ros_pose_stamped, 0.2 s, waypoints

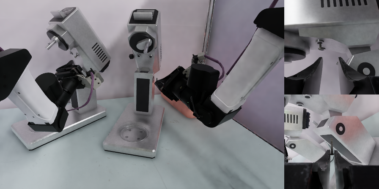R 451 -170 194, 99 8 11, 13 -76 -64, 7. L 590 119 237, 76 -43 48, 27 -46 -85, 25. Camera -114 55 399, 89 -25 -38, -27 -96 2
right_pose: {position: {x: 0.4510, y: -0.1696, z: 0.1939}, orientation: {x: -0.637, y: 0.202, z: -0.688, w: 0.285}}
right_gripper: {position: 0.0066}
left_pose: {position: {x: 0.5903, y: 0.1185, z: 0.2369}, orientation: {x: -0.314, y: 0.403, z: -0.795, w: 0.329}}
left_gripper: {position: 0.0247}

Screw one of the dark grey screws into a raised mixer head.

right_pose: {position: {x: 0.4387, y: -0.1854, z: 0.1616}, orientation: {x: -0.708, y: 0.163, z: -0.641, w: 0.247}}
right_gripper: {position: 0.0000}
left_pose: {position: {x: 0.5883, y: 0.1188, z: 0.2579}, orientation: {x: -0.344, y: 0.385, z: -0.819, w: 0.251}}
left_gripper: {position: 0.0256}
